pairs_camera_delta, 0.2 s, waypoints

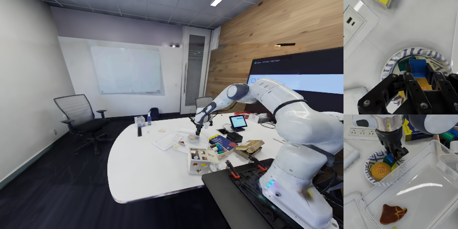R 295 249 1137, 0 94 33, -50 28 -82, 29. Camera 700, 2 -93 -36

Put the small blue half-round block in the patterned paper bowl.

position x=-4 y=+3 z=+14 rotation rx=+1.2 ry=-0.8 rz=+0.9 grip=-29
